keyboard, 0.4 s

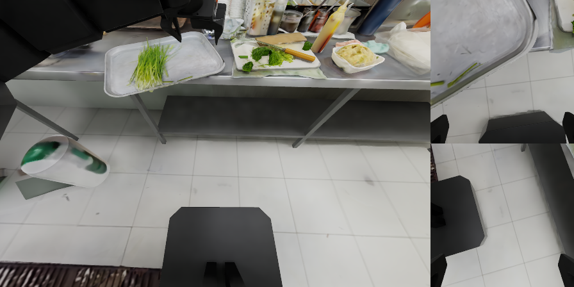R 335 82 200, -55 82 17, 29 0 96, 99. L -48 175 434, 6 90 43, 99 1 -14, 99. Base. Camera 340, 0 86 50, 100 0 0

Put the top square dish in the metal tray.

B 20 -1 -0.1
